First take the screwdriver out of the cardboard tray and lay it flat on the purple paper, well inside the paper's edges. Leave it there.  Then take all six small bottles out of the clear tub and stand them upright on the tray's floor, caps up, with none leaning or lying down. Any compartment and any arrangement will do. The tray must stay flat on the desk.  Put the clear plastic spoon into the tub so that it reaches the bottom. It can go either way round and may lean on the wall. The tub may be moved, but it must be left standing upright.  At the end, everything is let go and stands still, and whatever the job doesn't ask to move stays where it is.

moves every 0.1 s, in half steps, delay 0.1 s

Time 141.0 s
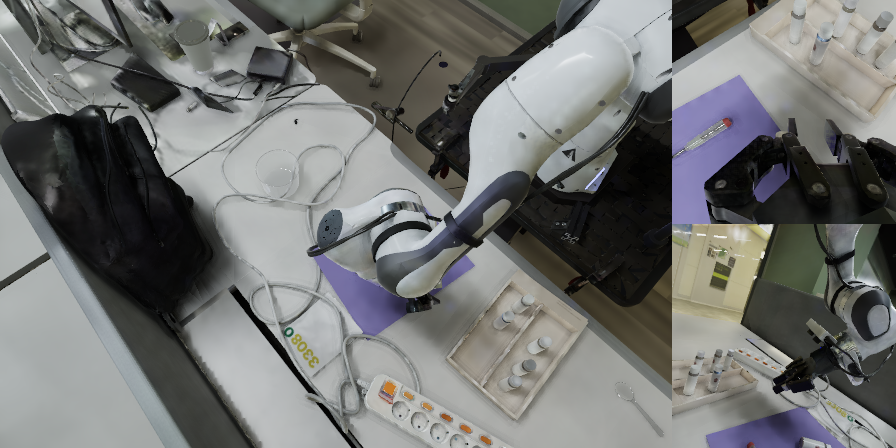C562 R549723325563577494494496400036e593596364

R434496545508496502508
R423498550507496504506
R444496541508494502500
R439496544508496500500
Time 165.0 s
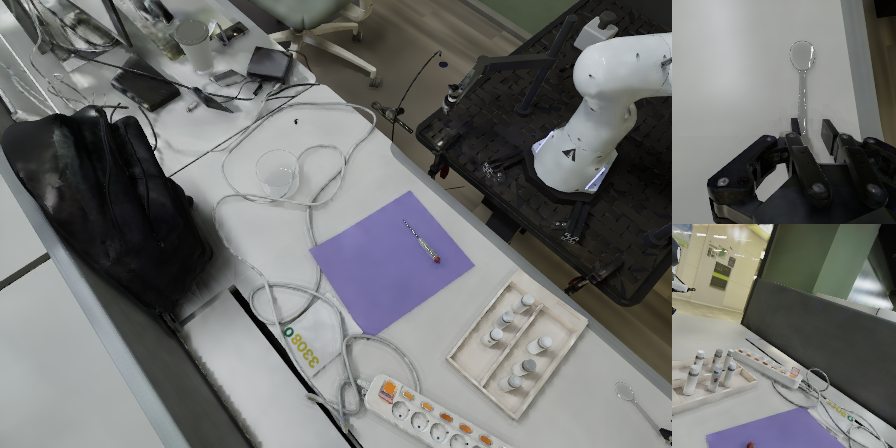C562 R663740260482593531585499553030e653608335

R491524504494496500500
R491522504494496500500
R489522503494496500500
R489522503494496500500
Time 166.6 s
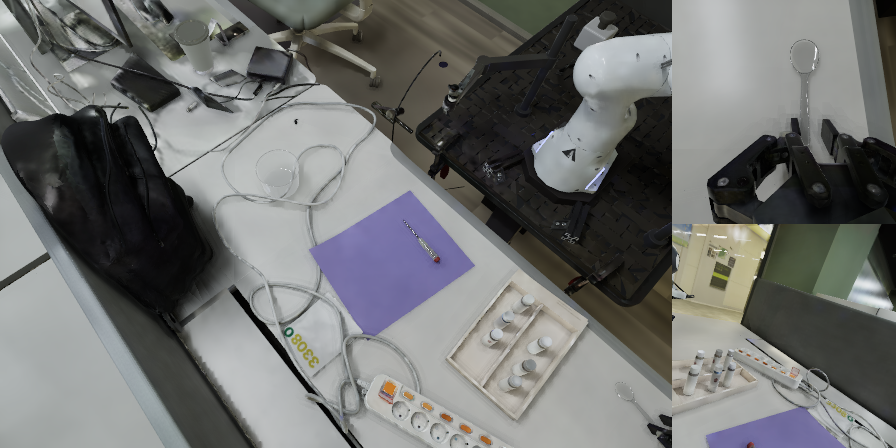C562 R662745262482593532585499553027e652610334

R492510498494496500473
R497510503496496499482
R501504504496496499491
R501504504496496499491
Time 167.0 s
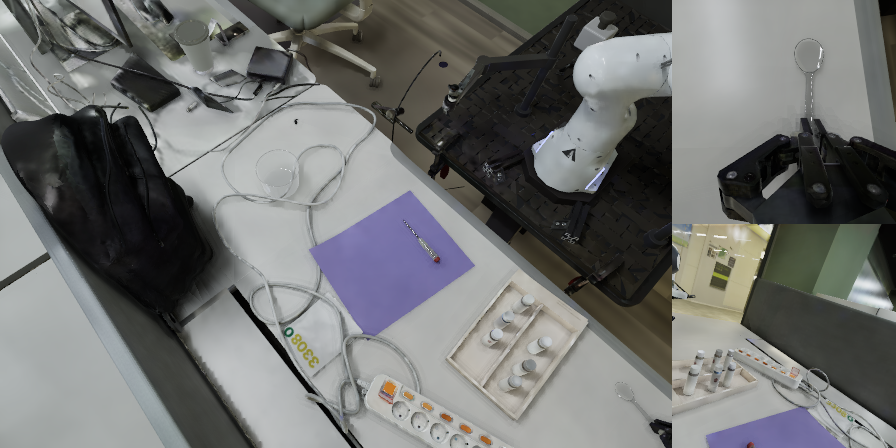C562 R661745261482593531585499553010e652610334

R501504504496498501491
R501504504
R501504504
R501504504
R501504504
R501488504
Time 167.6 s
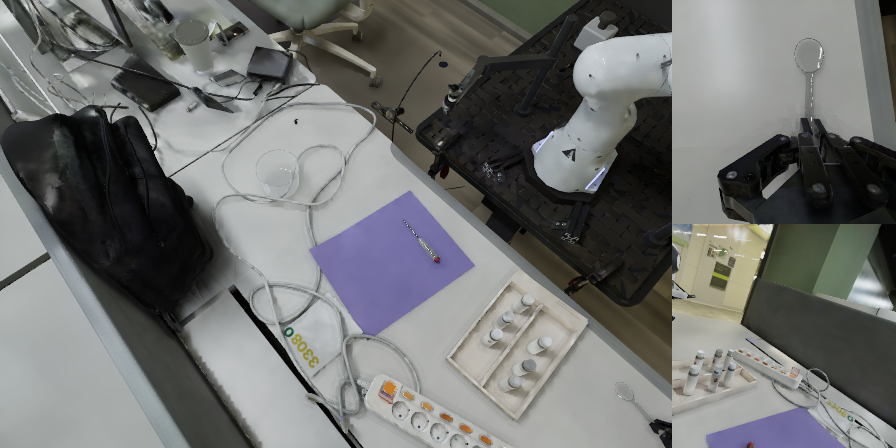C562 R661745261482594530585499553010e652610334

R501474504
R501434504
R500394506
R500402508
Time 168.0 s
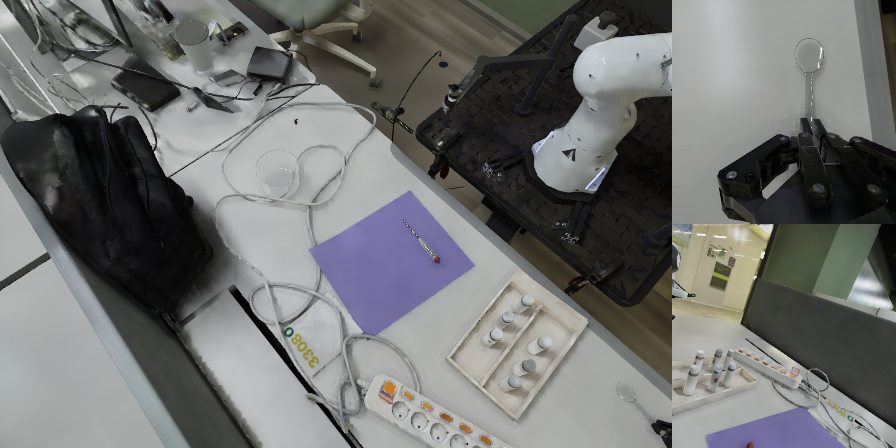C562 R661742260482594528585500553010e652608335

R498422516
R498454522
R500478523
R500488523
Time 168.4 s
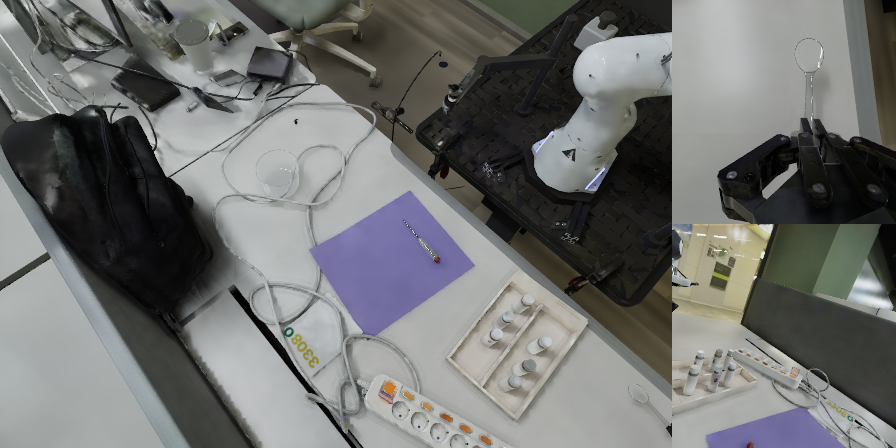C562 R661733260481594527585501553010e652602338

R502488515
R502488509
R499488502
R498492499
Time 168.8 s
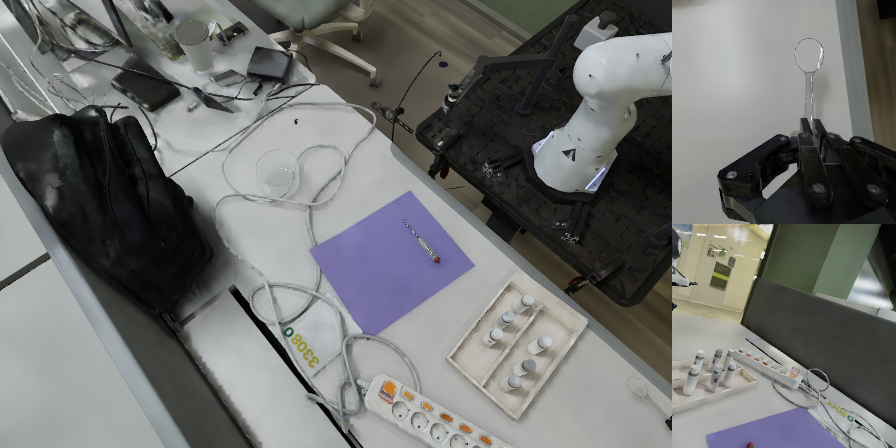C562 R661732262481594529584500554010e652601339

R499496498
hold
hold
R499504498
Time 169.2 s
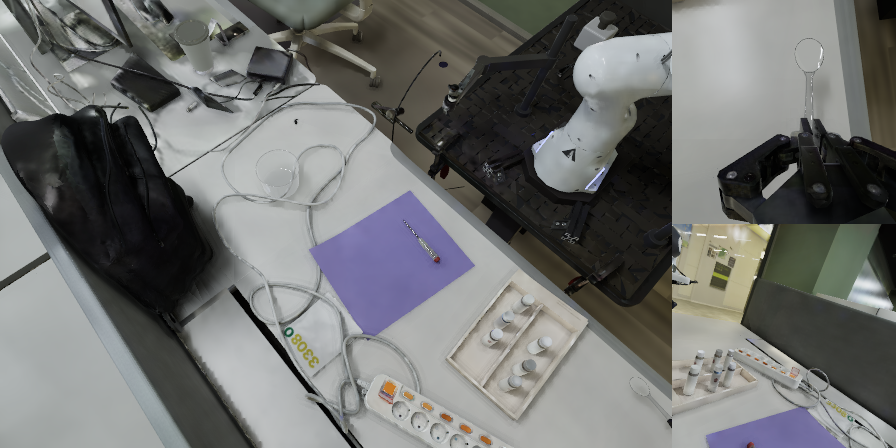C562 R661732262481594529584500554010e651600339

R499504498
R499504498
R499504498
R499504498
R501504498
R501504498
R501504498
R501504498
R501504498
R501504498
R501502498
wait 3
R478488511
R455476527496502499491
R435462543
R441460542494502498491
R440450548492502498491
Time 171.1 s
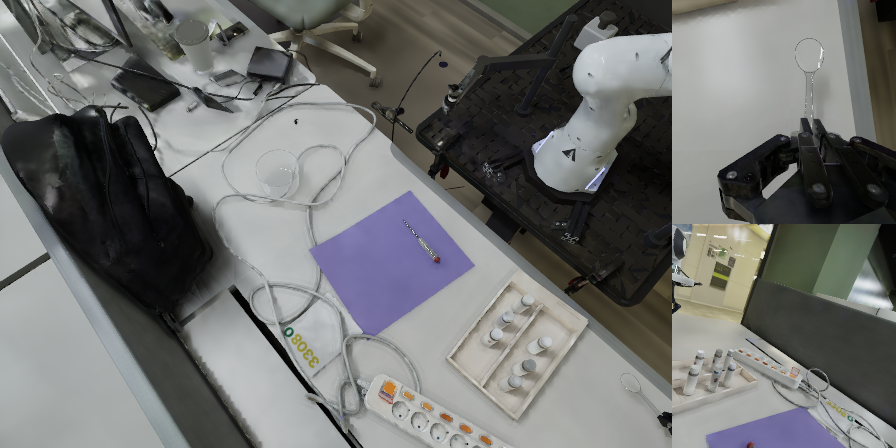C562 R654730265482594530585499552010e649597341

R438446554490502499491
R432444561490502499491
R442452553492502500491
R440450556492502500491
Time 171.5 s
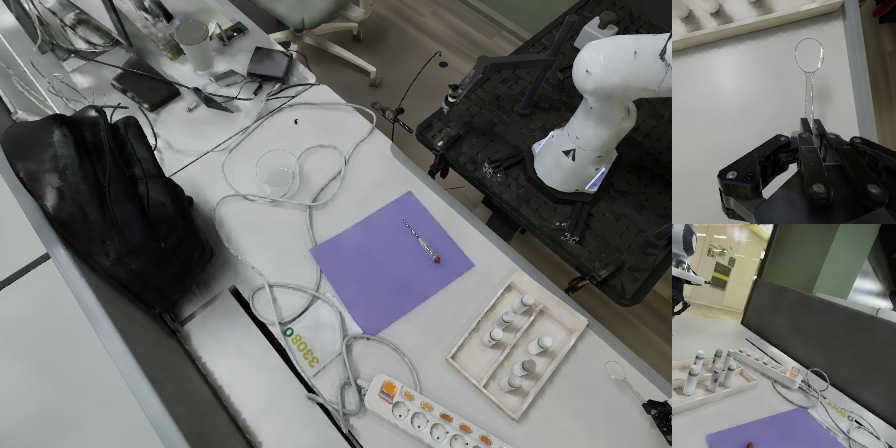C562 R645725270484595528586500551010e645590347

R437450558492502500491
R430448562490504499491
R443456551492502500491
R438456554490504499491
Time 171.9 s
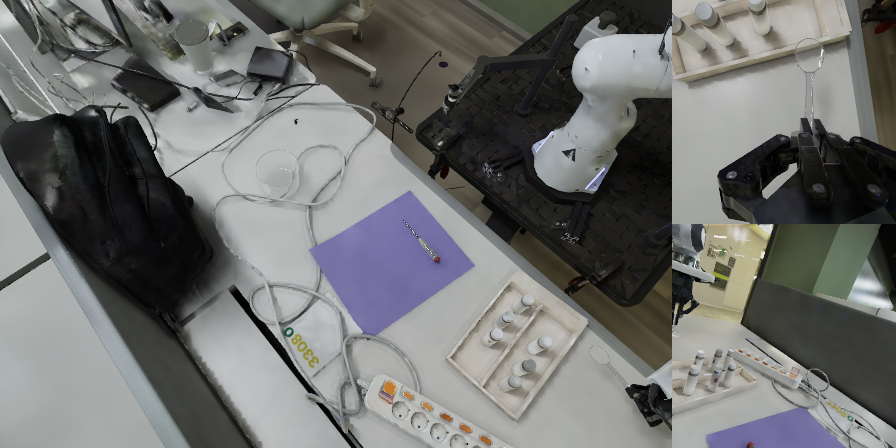C562 R636719277484595526587501550010e642583354

R438456556490504499491
R430456560488504499491
R443462551490504499491
R440464554490504499491
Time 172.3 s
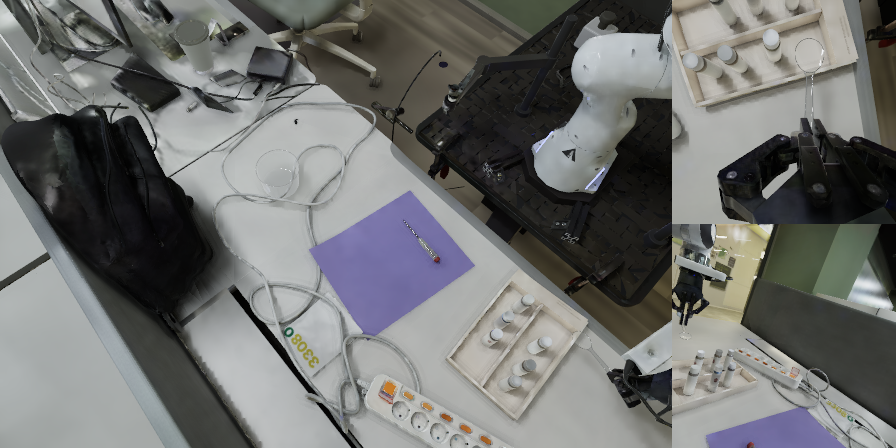C562 R627715283485596524588501548010e640578361

R438466556488504499491
R428466560488506499491
R441470551488504499491
R439472552488504499491
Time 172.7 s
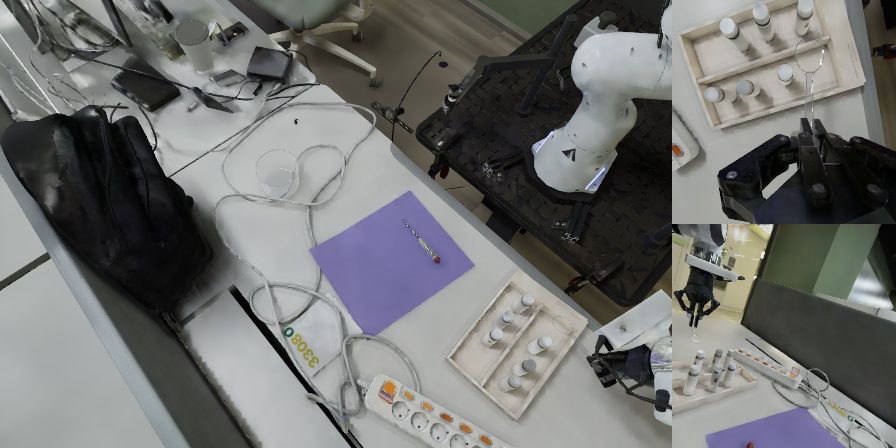C562 R617712290487597521589502545010e637574368

R438474554486506498491
R430476560486506498491
R443478551488506499491
R441480553486506498491
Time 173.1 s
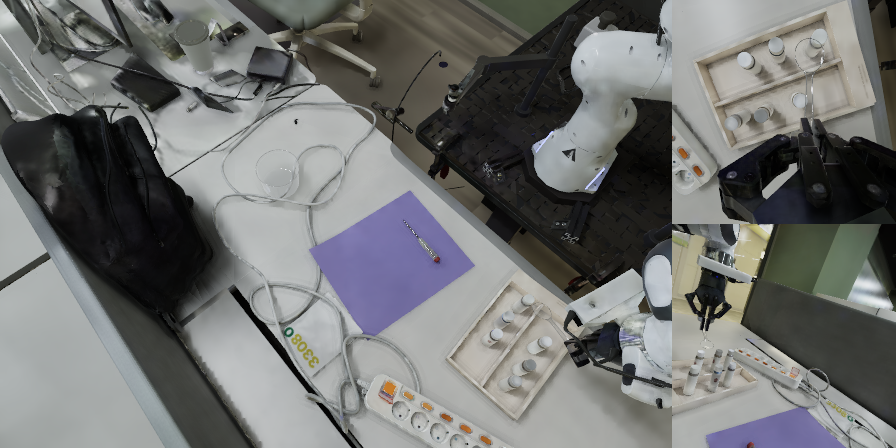C562 R607710297488598518590503543010e636571374

R439482552486506498491
R431484558484508498491
R444484549486506498491
R442484549486508498491
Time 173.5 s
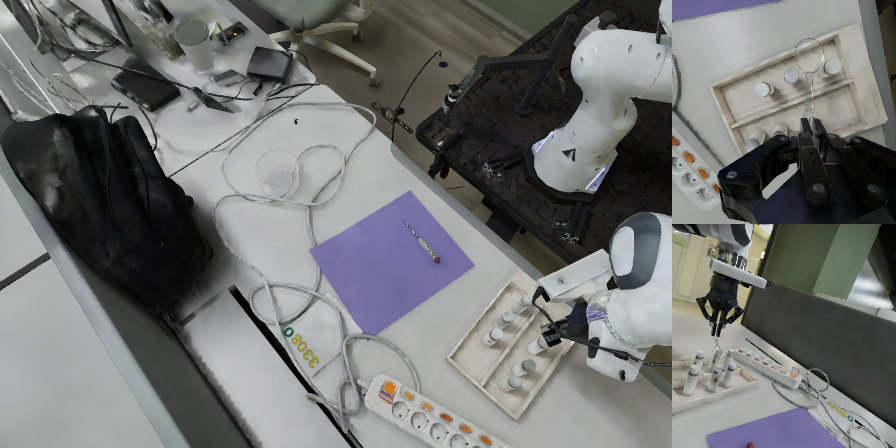C562 R597710303489598514592504539010e634569379

R441484551484508498491
R434484555484508498491
R446486546486506498491
R446486548484508498491
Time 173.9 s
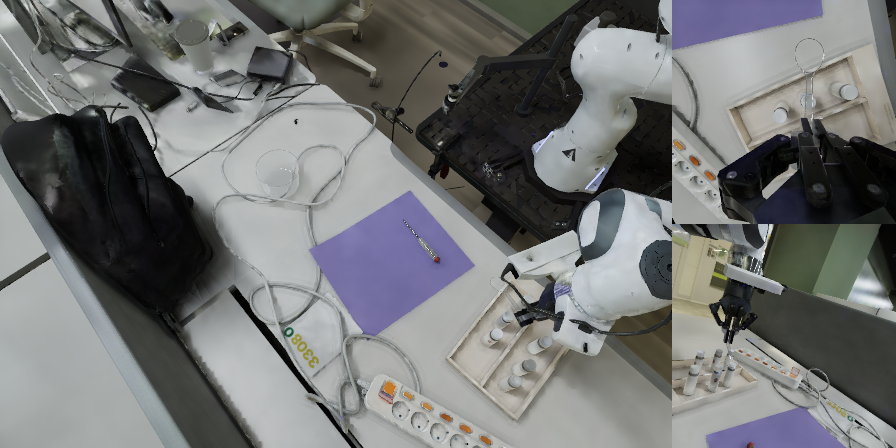C562 R587709311490599511593506536010e632568384

R444486547485508496491
R437486551483510495491
R449486542485508496491
R447486544485510496491
